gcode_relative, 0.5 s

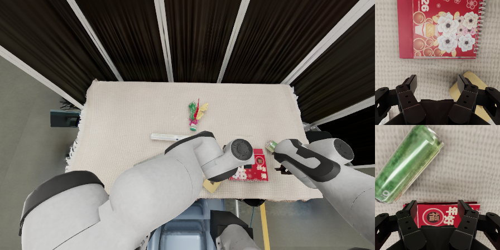R 383 -452 72, -1 9 -100, -100 -9 0, 65. L 360 -188 78, 0 -8 -100, -100 -9 1, 65. Camera 259 -1 859, 34 3 -94, 8 -100 0

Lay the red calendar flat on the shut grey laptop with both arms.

T1 G91 G1 X0.2 Y0.1 Z0.0 A0.0 B0.0 C0.0 S65.0
T2 G91 G1 X-0.4 Y0.0 Z-0.3 A0.0 B0.0 C0.0 S65.0
